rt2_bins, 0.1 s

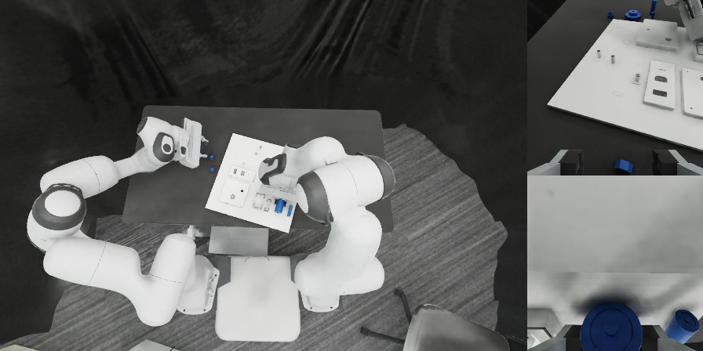R 284 -105 28, -61 18 -77, -29 -96 0, 33. L 516 221 103, 0 -64 -77, -100 1 0, 47. Camera 39 -43 1177, 31 1 -95, -2 -100 -1

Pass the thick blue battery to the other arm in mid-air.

0 128 128 128 128 128 128 184 123 115 136 128 128 128 108
